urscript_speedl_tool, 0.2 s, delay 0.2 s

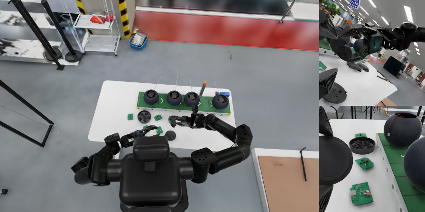R 106 1287 573, -74 61 27, 62 78 -7, 88. L 12 1255 482, 94 8 34, 13 82 -55, 59. Camera 1395, 1 88 48, 100 -1 0

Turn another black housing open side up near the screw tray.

speedl(in_tool([-0.099, -0.149, 0.076, 1.05, -0.46, 0.10]), a=5) # right
rq_move(46) # right
speedl(in_tool([0.010, -0.060, -0.018, 0.17, 0.47, 0.58]), a=5) # left
rq_move(99) # left
